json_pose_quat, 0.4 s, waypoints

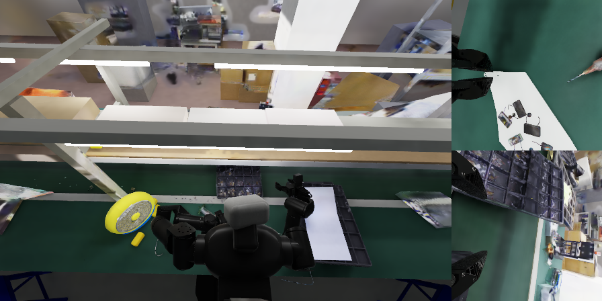R 483 -332 226, 78 22 -59, 27 -96 -1, 92. L 103 42 22, -32 -14 -94, 39 -92 0, 8. Camera -111 77 1307, 62 -1 -78, 1 -100 2
{"right": {"position": [0.483, -0.332, 0.226], "rotation": [0.064, -0.883, -0.118, -0.450], "gripper": 0.092}, "left": {"position": [0.103, 0.042, 0.022], "rotation": [0.037, 0.965, 0.197, -0.172], "gripper": 0.008}}

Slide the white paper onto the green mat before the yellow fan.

{"left": {"position": [0.109, 0.115, 0.021], "rotation": [-0.006, 0.984, -0.034, -0.172], "gripper": 0.000}}
